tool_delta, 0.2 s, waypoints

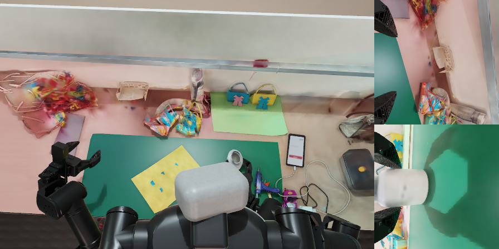R 208 1291 367, -6 52 85, -100 0 -8, 68. L -416 1100 379, 28 59 76, 93 3 -36, 92. Camera 1338, -1 92 39, 100 2 0

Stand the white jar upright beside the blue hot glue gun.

R502499501500500500462
